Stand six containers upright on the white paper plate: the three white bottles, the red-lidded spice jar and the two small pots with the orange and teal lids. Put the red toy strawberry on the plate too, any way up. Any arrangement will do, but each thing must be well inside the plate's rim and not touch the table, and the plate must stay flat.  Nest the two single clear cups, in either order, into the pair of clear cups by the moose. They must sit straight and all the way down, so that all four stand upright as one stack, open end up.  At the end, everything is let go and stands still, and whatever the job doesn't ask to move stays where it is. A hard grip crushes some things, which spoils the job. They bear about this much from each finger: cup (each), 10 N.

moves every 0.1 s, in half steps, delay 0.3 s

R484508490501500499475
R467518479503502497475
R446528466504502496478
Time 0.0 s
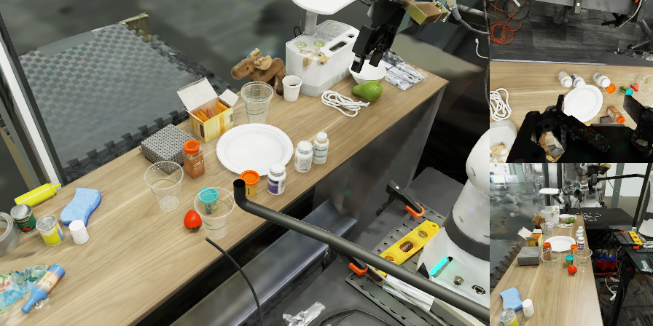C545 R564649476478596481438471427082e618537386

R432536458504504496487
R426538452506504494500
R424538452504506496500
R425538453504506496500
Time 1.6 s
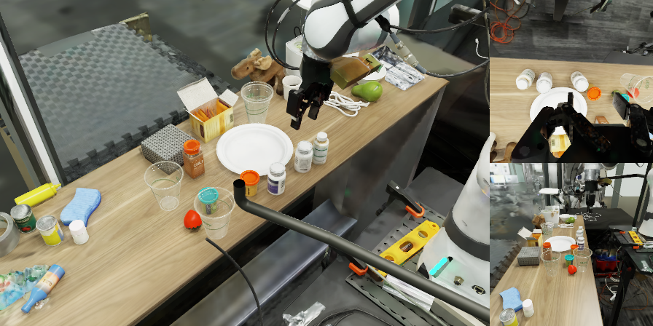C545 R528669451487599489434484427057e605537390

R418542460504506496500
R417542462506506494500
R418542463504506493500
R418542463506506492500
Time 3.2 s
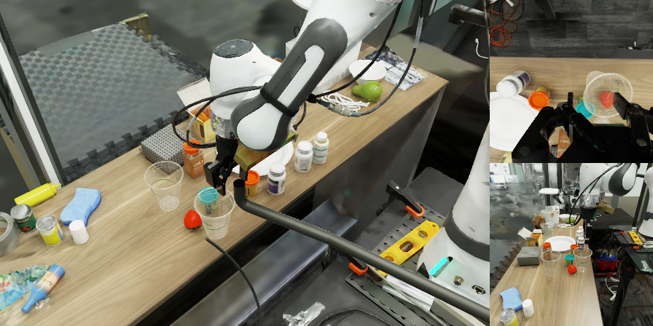C545 R488692423498600497429497430057e570547398

R473512496506502497500
R475510494506502497500
R476510496504502496500
R476510496
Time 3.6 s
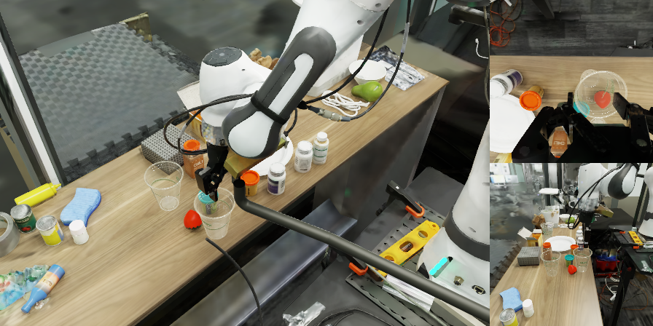C545 R485694422498600498429497430057e567549398

R479510499
R484506504
R490504504
R493502507
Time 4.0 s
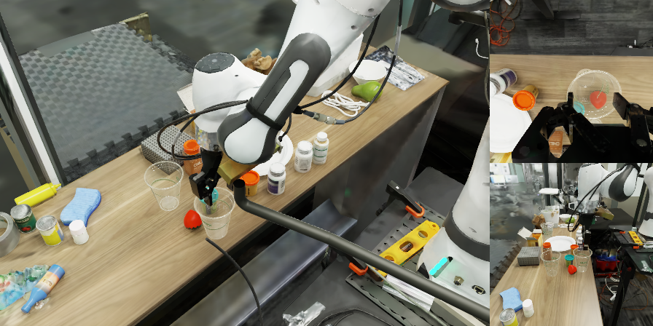C545 R482695420499600498429498430057e565550397

R496500507
R496500507
R497500506
R499500504
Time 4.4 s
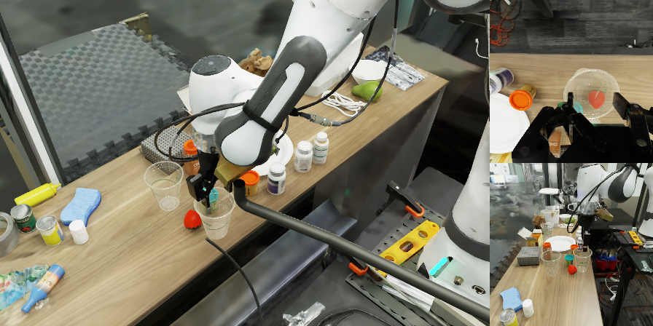C545 R481696419499600498429498430057e563551398

hold
hold
hold
hold
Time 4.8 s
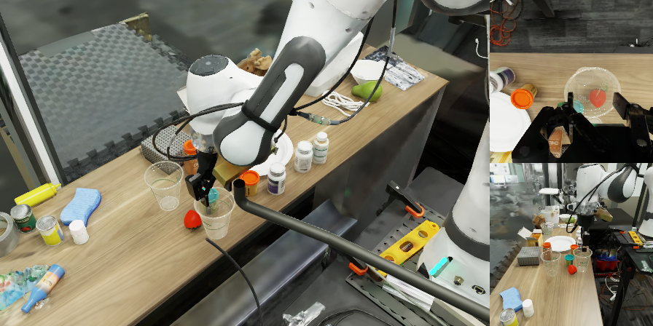C545 R480696420500600499428499431057e563551397

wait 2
R493518501
R484536501
R483534503
R486542503
R486544503
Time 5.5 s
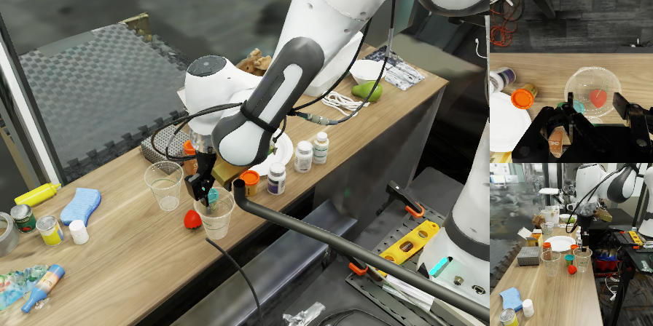C545 R480696420501600500428500431057e562552398

R489542503
R489538503
R489528503
R490522501
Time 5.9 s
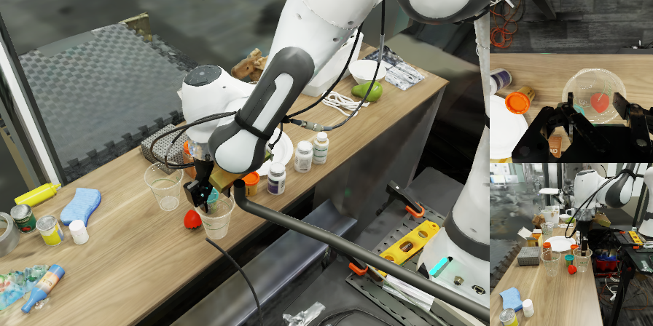C545 R480702420502600499428501431057e558555399

R492518503
R493518501
R493520501
R494520500
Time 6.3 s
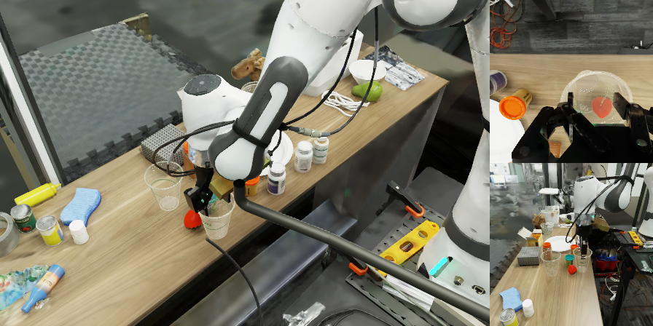C545 R479706420503600499428501431057e555557399

R496518501
R497516500
R499514501
R499514501
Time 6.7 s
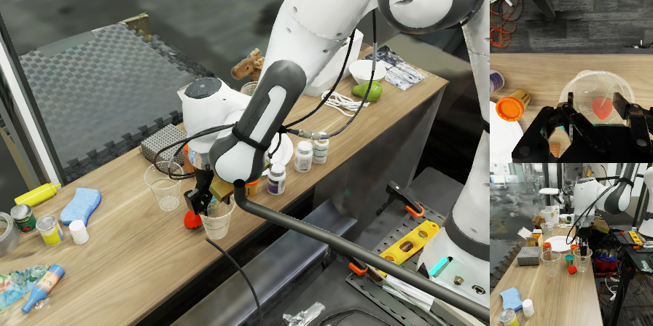C545 R479708420502600499428501431057e554558400

R499514501
R500514500
R500512500
R501512499
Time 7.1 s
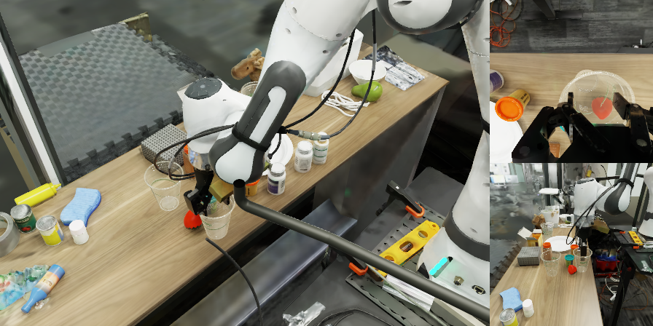C545 R479708420501600499428501431057e554558400

R503512500
R503512500
R503512500
R503512500
R503512500
R503484500
R503456500
R504414504
R506374508
R514344523
R521330533
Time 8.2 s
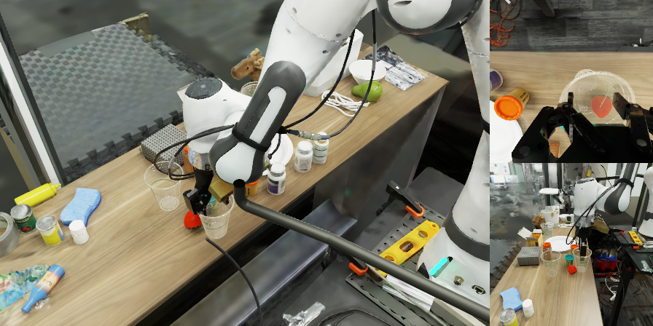C545 R478707421500600500428500431057e556557399

R530352550
R535378561
R541416572
R541444578
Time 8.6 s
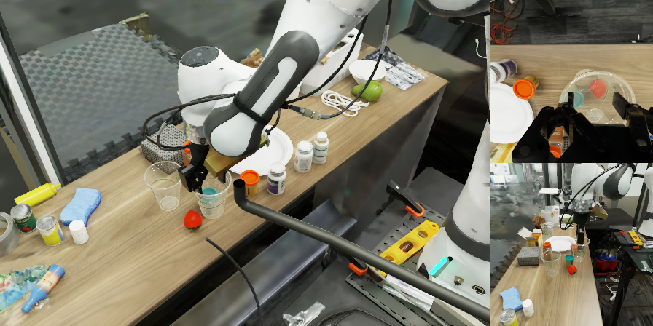C545 R477690425500600501427501432057e563551398

R537464579496496499500
R532474578494496500500
R528476579494494500500
R525478579494494500500
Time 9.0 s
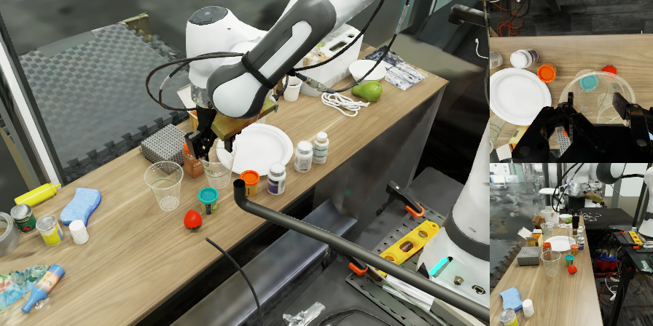C545 R481679437500600502426502433057e571546398

R523480579493494501500
R520484579493494501500
R517486579493496501500
R517488579493496501500
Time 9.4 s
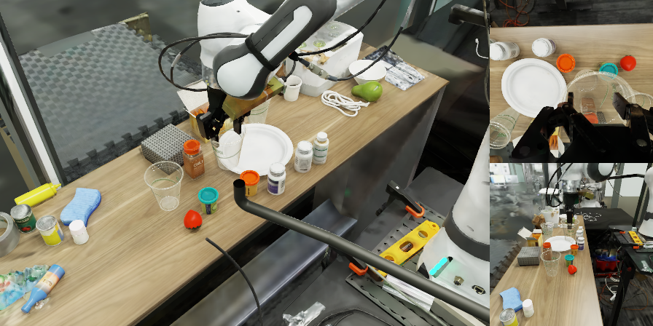C545 R486677450501600503426502433057e572546401

R516488581493496501500
R516488581493494501500
R514486582493494501500
R514486582492494503500
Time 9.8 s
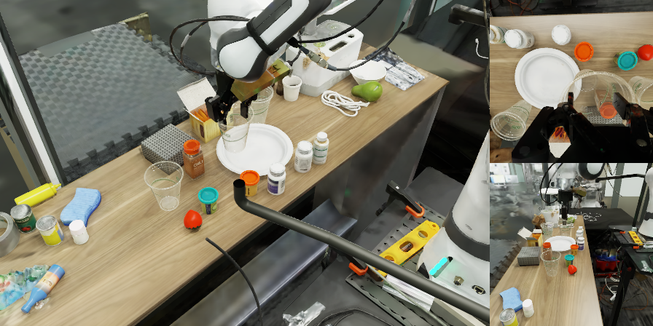C545 R490676464501600503426503433057e572548405

R511486582492494503500
R511486582492494503500
R511488582492494503500
R511488582492496503500
